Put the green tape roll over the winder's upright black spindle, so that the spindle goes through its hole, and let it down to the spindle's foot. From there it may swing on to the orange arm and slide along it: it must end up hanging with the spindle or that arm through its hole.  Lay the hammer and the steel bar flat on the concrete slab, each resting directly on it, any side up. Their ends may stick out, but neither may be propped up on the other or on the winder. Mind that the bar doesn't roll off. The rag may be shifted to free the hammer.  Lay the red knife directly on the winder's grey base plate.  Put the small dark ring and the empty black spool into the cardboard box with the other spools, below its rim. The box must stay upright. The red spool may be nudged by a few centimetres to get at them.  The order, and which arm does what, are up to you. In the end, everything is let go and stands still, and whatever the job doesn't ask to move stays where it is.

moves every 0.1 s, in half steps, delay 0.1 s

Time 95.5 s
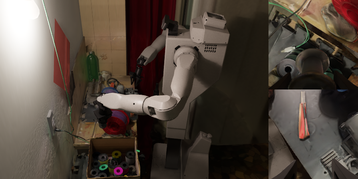C534 R494800698467585458422500562043e586713790 L443774554487596524585499553053e538695481

L520454392498504502490
L520458372496502503490
L518464364494500503490
L508484363494500501490
L500500365494498499490
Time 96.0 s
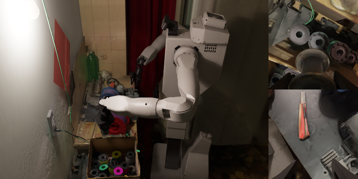C534 R494800698467585458422500562043e586713790 L449766524489597522588499548052e554694477

L493532382492498497490e510488497
L493552410493498497490e492492501
L496594448495502495490e476500503
L500630460497502494490
L502636473
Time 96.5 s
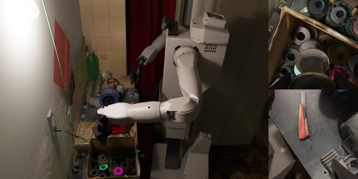C534 R494800698467585458422500562043e586713790 L446776506488598517587502549052e556694476

L504604499
L496550515
L484522513
L491516505
L496516501
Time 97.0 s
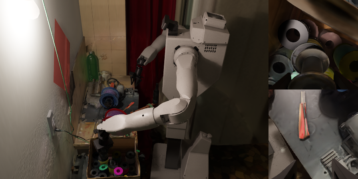C534 R494800698467585458422500562043e586713790 L446793506490598517587500549052e550696478

L498516502
L499516504
L497508505
L499506504
L501506504
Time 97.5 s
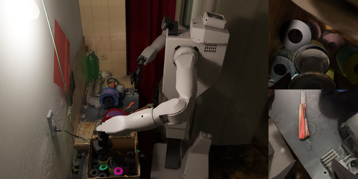C534 R494800698467585458422500562043e586713790 L446794505490598517587500549052e550696478

L499506504
L499506504
L501506504
L501506504
L501506504
L500504502500500500517
L500502500500500502517
L500486498500500502515
L503462495
L503440490
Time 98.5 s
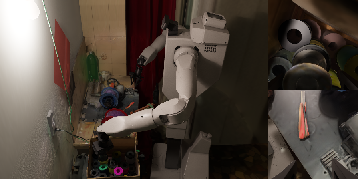C534 R494799698467585458422500562043e586713790 L447795506490598517587500548067e550696478

L506426483502498502500
L512410474507498505500
L522402470509498509500
L528408470509498509500
L528418470509498509500e559462491
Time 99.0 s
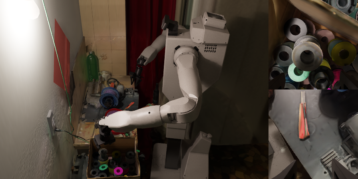C534 R494799698467585458422500562043e586713790 L451776503488596524588499548067e560693475

L517442479507498505500e540466494
L520458487507500503500e530470496
L524480497506500499500e522478497
L519492493
L512496488
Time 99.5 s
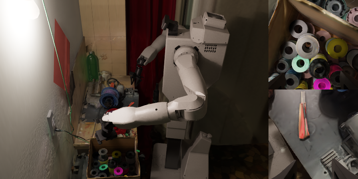C534 R494799698467585458422500562043e586713790 L453767501484595527588501548067e566689474

L505494493
L500492498
L499490496
L499490496
L499494496
L500496498
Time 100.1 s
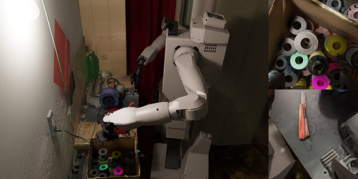C534 R494799698467585458422500562043e586713790 L454768500485595527587500548067e567688474

hold
hold
hold
hold
hold
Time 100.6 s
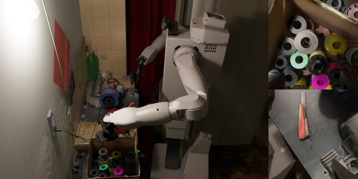C534 R494799698467585458422500562043e586713790 L454768500485595527587500549067e567688474

hold
hold
hold
hold
hold
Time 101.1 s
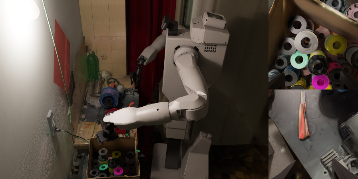C534 R494799698467585458422500562043e586713790 L454767500485595527587500549067e567688474

hold
hold
hold
hold
hold
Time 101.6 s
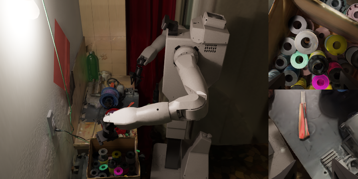C534 R494799698467585458422500562043e586713790 L454767500485595527587500549067e567688474

done
